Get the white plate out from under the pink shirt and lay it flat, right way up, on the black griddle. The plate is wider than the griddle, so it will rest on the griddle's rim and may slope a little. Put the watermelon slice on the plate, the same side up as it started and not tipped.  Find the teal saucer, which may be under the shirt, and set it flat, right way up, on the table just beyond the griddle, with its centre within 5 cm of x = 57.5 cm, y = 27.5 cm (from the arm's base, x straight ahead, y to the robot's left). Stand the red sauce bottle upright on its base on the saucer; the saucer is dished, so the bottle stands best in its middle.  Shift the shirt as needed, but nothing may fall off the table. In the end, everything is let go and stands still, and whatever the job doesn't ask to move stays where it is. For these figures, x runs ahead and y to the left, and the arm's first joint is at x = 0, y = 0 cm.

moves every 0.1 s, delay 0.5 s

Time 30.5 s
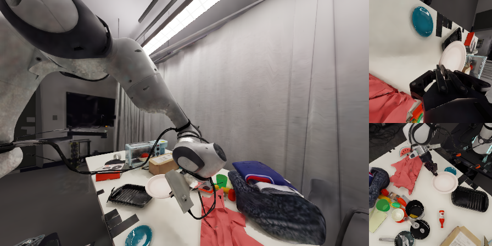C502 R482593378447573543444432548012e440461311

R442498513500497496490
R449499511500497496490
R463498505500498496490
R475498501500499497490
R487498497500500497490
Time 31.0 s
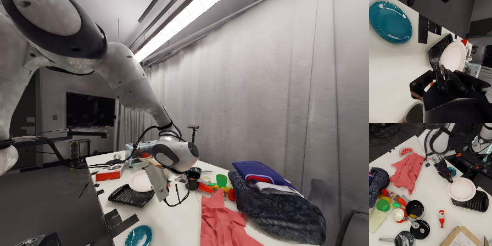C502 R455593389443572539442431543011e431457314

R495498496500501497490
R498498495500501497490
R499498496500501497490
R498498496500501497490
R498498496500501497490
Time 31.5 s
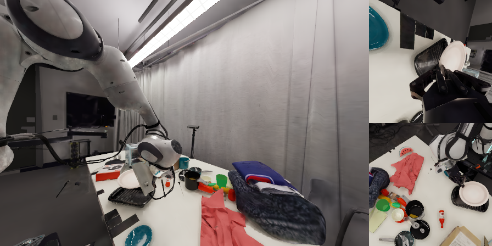C502 R443594393442573537440431541011e426455315

R498497496
R499497496
R500498497
hold
hold
hold
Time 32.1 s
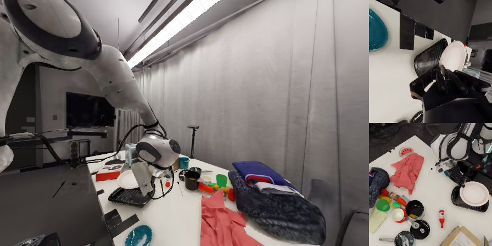C502 R442594393444574537439432542011e425454314

R500501502
R500501502
R500501502
R501501502
R501501501
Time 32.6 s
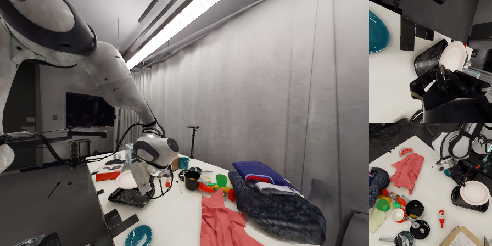C502 R442593392445574538439433542011e424453313

R501501501
R501501501
R501501501
R501501501
R501501501
R501501501
R501501502
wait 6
R500511498498500497490
R500522497496500494490
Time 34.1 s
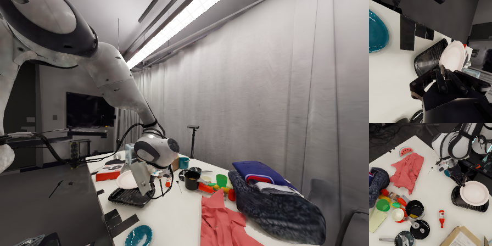C502 R442593392445574538439433542011e424454314

R499531496494500492490
R496534496494499492490
R495529495494499494490
R496524496496499495490
R498520496497499496490
R499516496498499496490
R499513497498499497490
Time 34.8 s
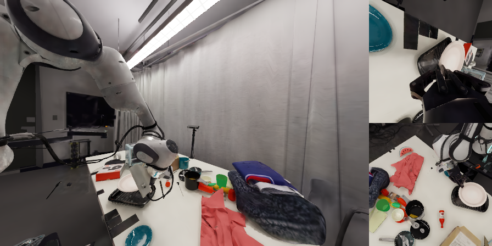C502 R444599392449578536436438544011e426455316

R499511499
R498511500
R499511501
R499510501
R499508502
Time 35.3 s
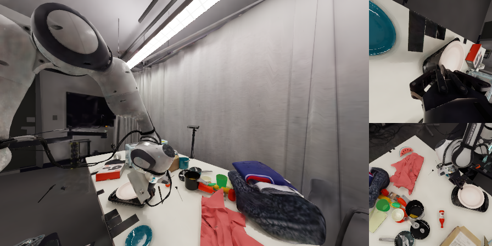C502 R443607391452581533433442546011e429458319

R499505502
R499503503
R500501503
R500501503
R499501502
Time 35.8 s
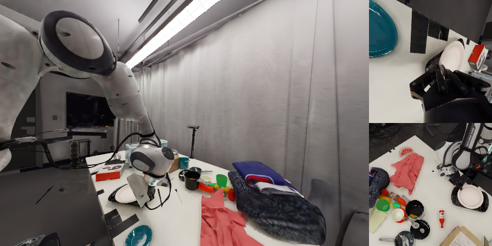C502 R443610390452582532433442546011e430459321

R499501502
hold
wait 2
R500501499500501499514
R500500499500500500509
R500499498500500500515
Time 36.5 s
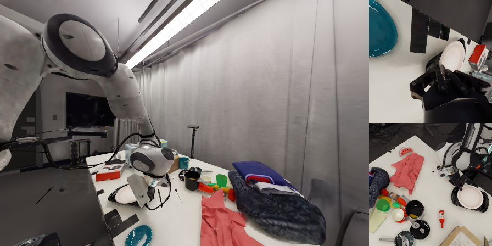C502 R443611391452582532432443546011e431460321

R500497497500500501507
R500497497500500500506
R500497497
R500496497
R499496497
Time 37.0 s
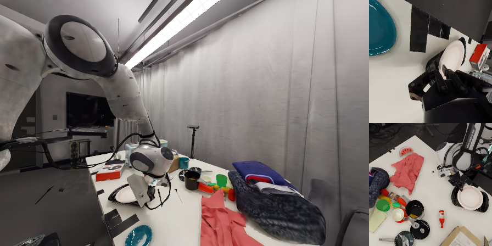C502 R443611392453582532432443546020e431460321

R499496497
R499496497
R499496497
R499496498
R500496498
R500496498
R500497499
R500498499
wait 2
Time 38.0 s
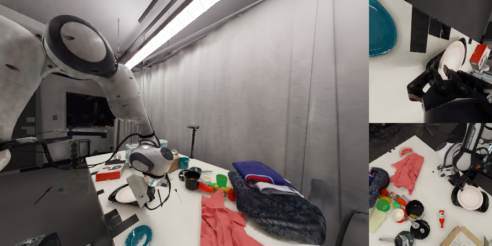C502 R443611391454583532432444546027e430459321

hold
hold
hold
hold
hold
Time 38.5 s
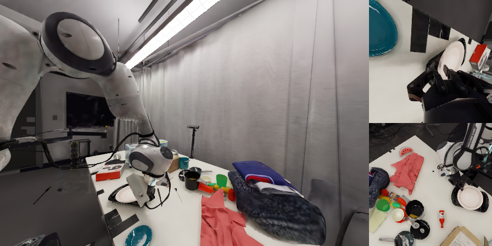C502 R443610391454583532431444546027e430459321

R503497499
R505494497
R513480492
R521467486
R535459476498501498500
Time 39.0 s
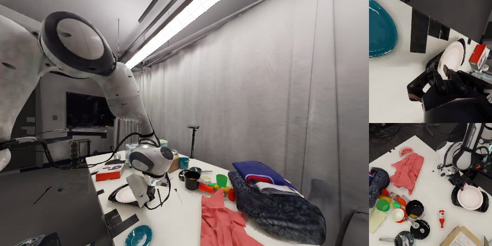C502 R443610391453582532432443546027e430458320

R545455467496503497500
R553466458493505495510
R557477453491506493510
R558488451490507492514
R558495451490507492506
R559497452490507492511
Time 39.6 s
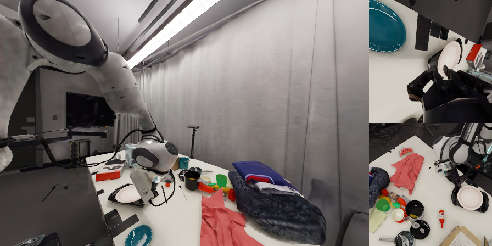C502 R452600386454582533431443546027e427455315

R562497454490507492506
R566496456490507491511
R568496458490507491506
R569497459490507491511
R570499459490507491506
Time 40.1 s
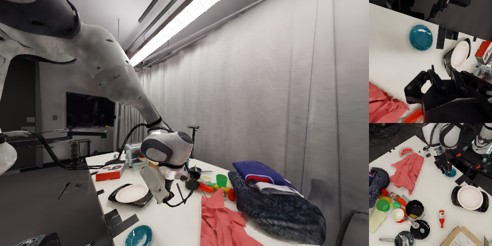C502 R476594364465590527430456557047e425452306

R571501459490507491511
R572504458490508491506
R574505458490508491511
R575505458489507490507
R577506459489507490511
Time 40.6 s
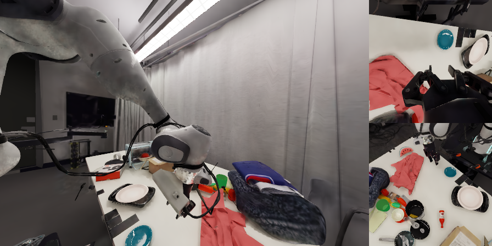C502 R497591347476595520431469565062e427452303

R578506460489507490506
R578509460490507490510
R579512459490506490505
R578522460492505492506
R577531461493504493500
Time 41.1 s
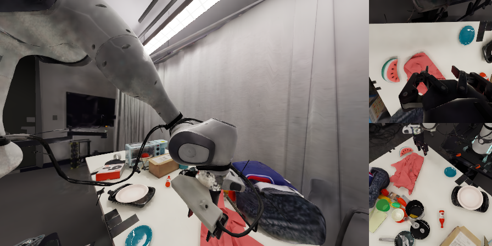C502 R520588328487599511435483574077e433455302

R570539467495502495500
R563544473496500496500
R550538483497498497500
R541531492498498497500
R530520501499497497500
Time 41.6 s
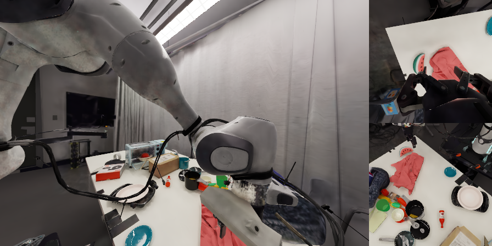C502 R542590311496600504441495580089e444461302

R523512506500497497500
R518508508500498497500
R515506508500498497500
R513506508500498497500
R512507508500498498500
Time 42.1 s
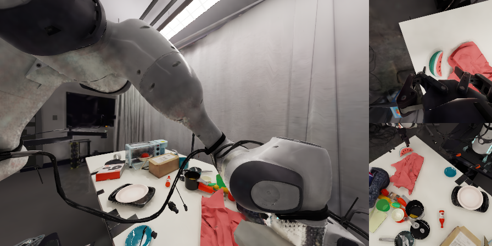C502 R556600301497600500442498581089e455471302

R510507507
R508507505
R505505503
R503502501
hold
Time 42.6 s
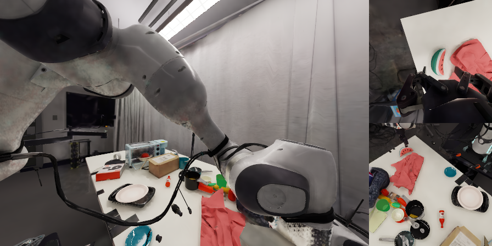C502 R558601302498600500441499581089e457473302

R499497500
R498497500
R498498500
R498498500
R498498500
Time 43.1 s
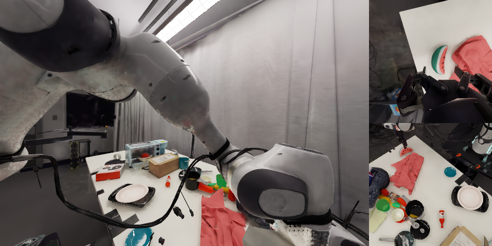C502 R560603303499600499440500580089e459475303

R498498500
R498498500
R498498500
R498498500
R498498500
R497499500
R497499500
R497500499
R497500499
R494513498500500500493
R492524497500501500493
R494523497500501500495
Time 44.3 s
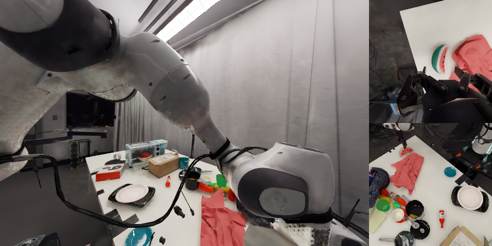C502 R560602303499600500440500580088e459475303

R499527499
R504528500
R506529501
R507524501
R508522501
R508520501
R509518502
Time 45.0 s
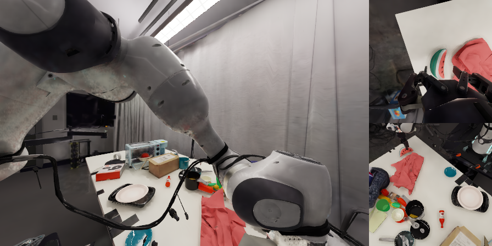C502 R556608302498600500441499581082e459476303

R509518502
R510518502
R510518501
R510518501
R511515501
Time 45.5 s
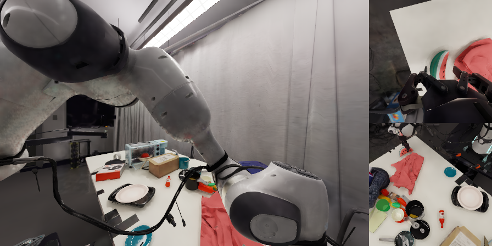C502 R556614302498600499441499581082e461479303

R511512502
R512509502
R512508502
R512508502
R512508502
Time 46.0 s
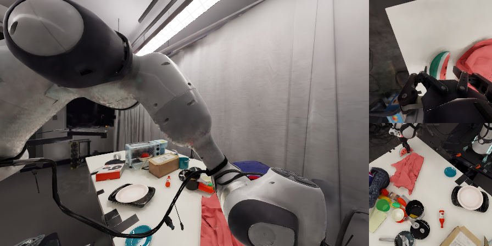C502 R555618301498600499441499581082e462480304

R510508501
R507507501
R504504501
R502501501
hold
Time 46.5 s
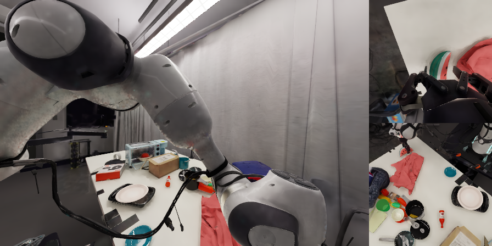C502 R556618302499600500441500581082e463481303

R499497500
R498498500
R498498500
R497498500
R497498500
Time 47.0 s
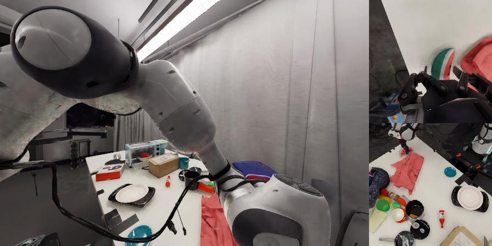C502 R559620302499600500441500581082e465483303

R497498500
R497498500
R497498500
R497498500
R497498500
R497498500
R497498500
R497499500
R498499500
R499500500500500500460
R500500500500500500460
R500500500500500500460
R500500500500500500460
R500501500500500500460
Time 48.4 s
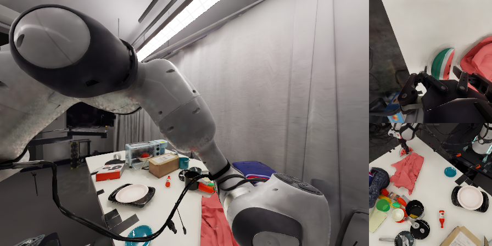C502 R558620302499600500441500581082e464483303

R500502500500500500460
R500502500500500500460
R500502500500500500460
hold
hold
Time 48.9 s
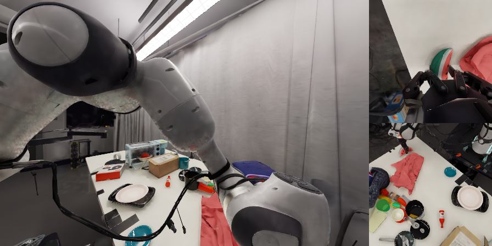C502 R558619302499600500441500581055e464483303

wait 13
R501494500
R501487500
R499470501
R498453503
R483441512
R467434520
R449437527
R438441531498501502490
R430450533497502502490
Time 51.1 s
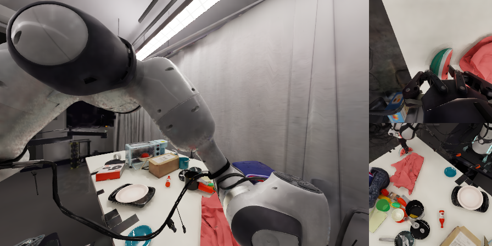C502 R559617303501600500441500581055e462480303

R426457533496502502490
R425466533496502501490
R427472532496502500490
R429479532496503498490
R431484533496503497490
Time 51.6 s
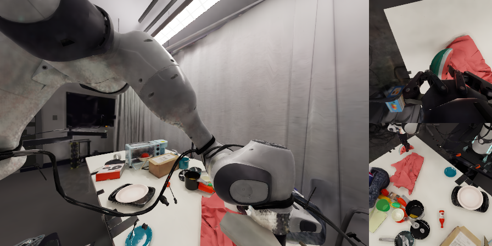C502 R548599316501600503439499579055e450467305

R432488534496503497490
R433489536497502497490
R435489537497502497490
R437489537497502496490
R438489536497503496490
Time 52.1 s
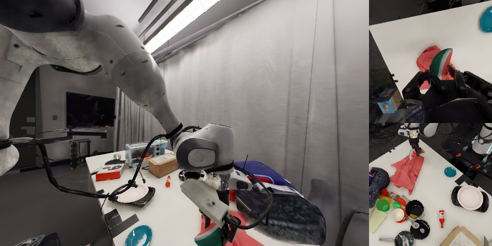C502 R523593333499600500439500579055e434456306

R438490537497503496490
R439490537497503496490
R441491537498502496490
R442491537498502495490
R443492537498502495490
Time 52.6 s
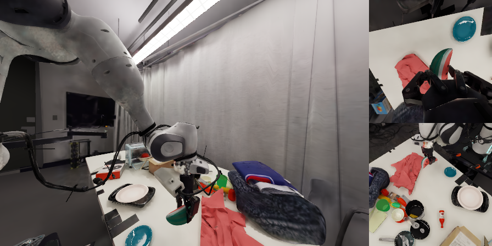C502 R499593350500600497439502579055e423451306

R443492537497503495490
R444492538497503495490
R445492538497503496490
R445492537497502496490
R446493537496502496490
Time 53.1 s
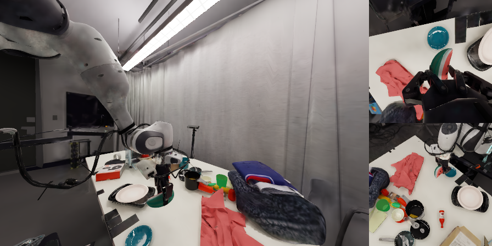C502 R474593367502600495439505579055e415449307

R448495538495503496490
R450501539495503496490
R452508541495503496490
R461518536496503497490
R469524532496503497490
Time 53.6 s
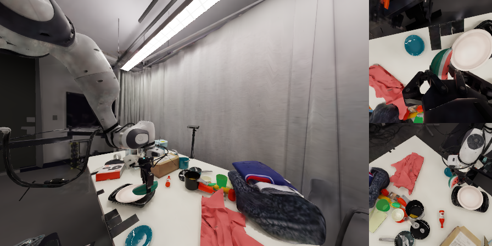C502 R450593385504600495439506579055e410449311

R482522524496503497490
R492518519497503497490
R501509514498503497490
R506503510499502497490
R508498508500502496490
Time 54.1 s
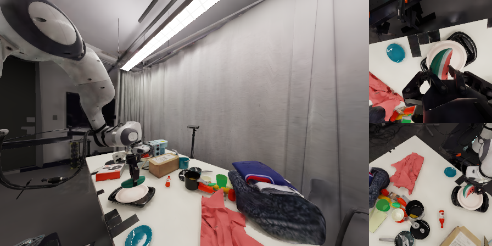C502 R427598399505600492439509579055e408451319

R508496506500502496490
R508496505500502496490
R507496505500502496490
R506497503499502497490
R504498501
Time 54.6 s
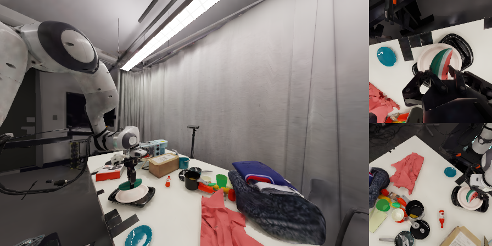C502 R425602402504599490439510579055e410454325

R503499499
R502500498
R501500498
hold
hold
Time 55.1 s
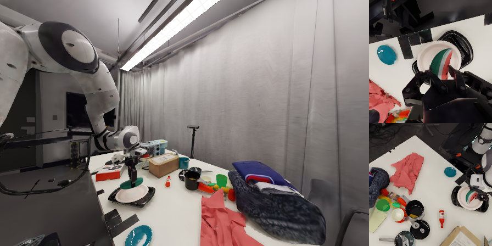C502 R426601404507599491441511580055e410454325

hold
hold
hold
R500508499
R500516499
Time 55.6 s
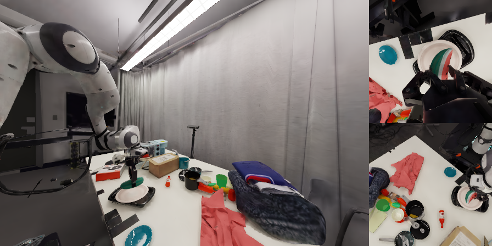C502 R427601403507599490442513580055e410455326

R501521499
R500518501
R500516504
R499514505503500501490
R499512505504500500490
R499511505504500500490
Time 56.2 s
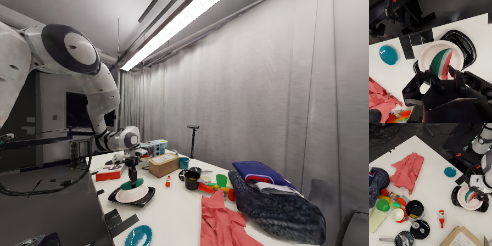C502 R427604401508599488441515580055e411456327

R499511505503500500490
R499511504503500501490
R499511505503500501490
R499509505503500501490
R499506506503500500490
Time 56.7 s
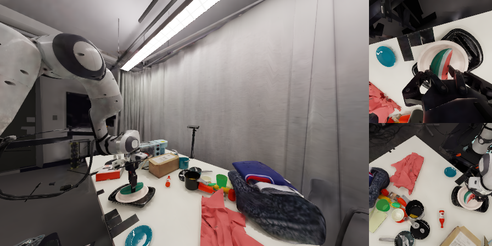C502 R427609401508599487441515580055e412458331

R499504506503500500490
R498502506503500500490
R498502505503500501490
R499502505503500501490
R499502503
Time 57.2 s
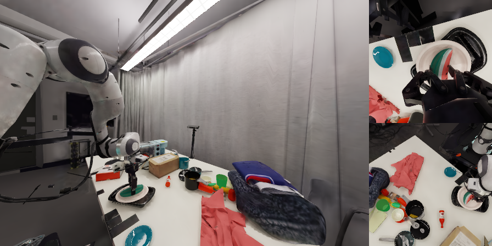C502 R427612401507599487441515580055e413459332

hold
hold
hold
R500500498
R500500498
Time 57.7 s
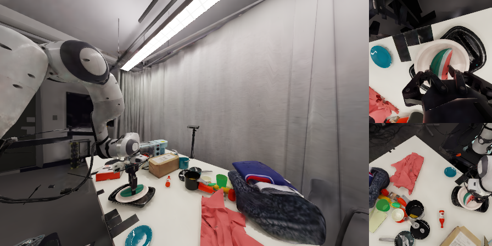C502 R427612403507599489441513580055e413459333

R500500498
R500499498
R500499498
R500499498
R499499498
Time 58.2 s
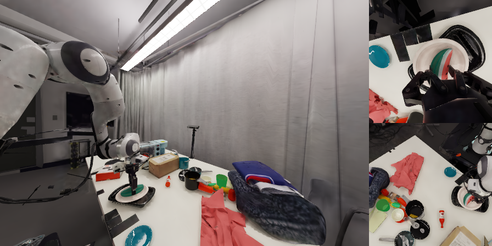C502 R427612403507599490441512580055e413460333

R499499498
R499499499
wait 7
R499498499500499500514
R499498499500499500513
R500497500500500500523
R500496500500500500517
R501496501500500500509
R501497501
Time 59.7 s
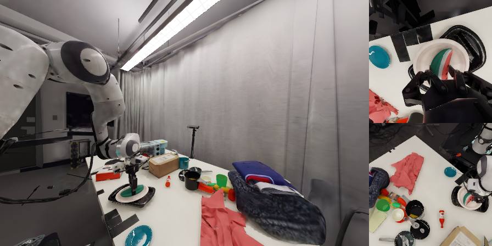C502 R427612402507599490441512580058e413460333

R501497501
R501498500
R501498500
hold
hold
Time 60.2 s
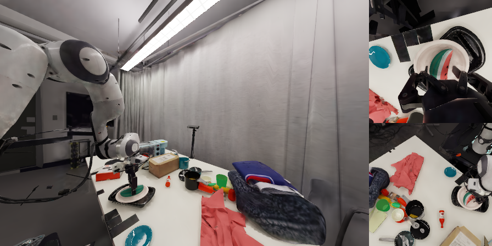C502 R427612402507599490441512580078e413459332

hold
hold
hold
hold
hold
hold
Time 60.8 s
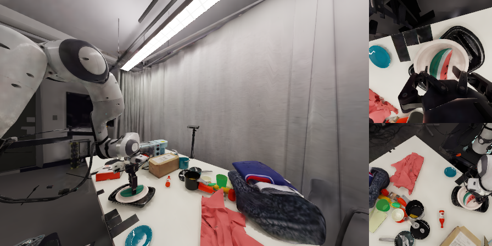C502 R427612402507599490441512580079e413459332

hold
R500494501
R500488501
R500474501
R500461501
R507459494501494502495
R514460487502487505495
R524476475503479510489
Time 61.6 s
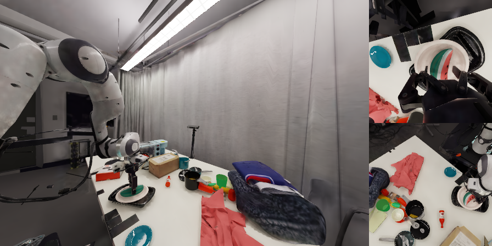C502 R427611402507599489441512580079e412458330

R532491466503473513493
R536502462503469515488
R536508463503467515493
R535509465504467515488
R533509467504466516493
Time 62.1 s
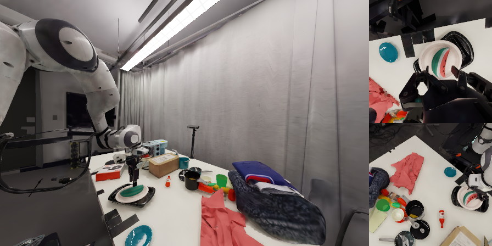C502 R430597399501600491430507571069e411453322

R533508468504466516488
R534509469503466516493
R536510472503466516488
R538512474503467517493
R540514474503467517487
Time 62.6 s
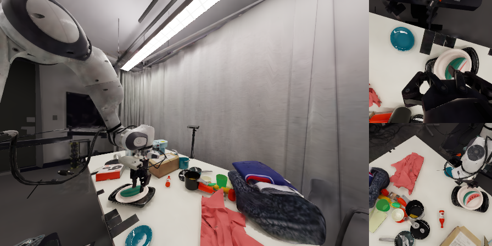C502 R444599384483598491407487535051e415452316

R543516474503467517493
R545517472502467517488
R547518470502466516494
R546525471501468514488
R544533473501470513493
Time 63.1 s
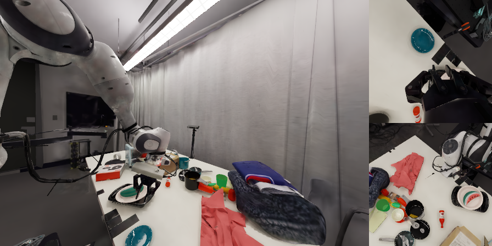C502 R453599371469594485405468496036e422453314

R534539482499479508494
R524542491498488504500
R517537497498494501500
R515529499498496499500
R516521500498497497500
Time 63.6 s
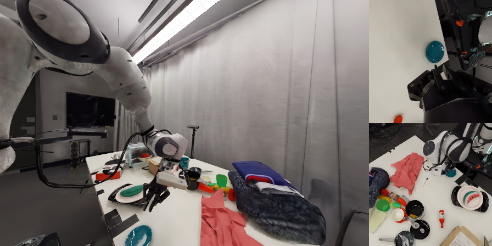C502 R465602359457587475424450458018e433459316

R517515500498498496500
R516513499499498496500
R515512499499498496500
R515512498498498496500
R515512498498498496500
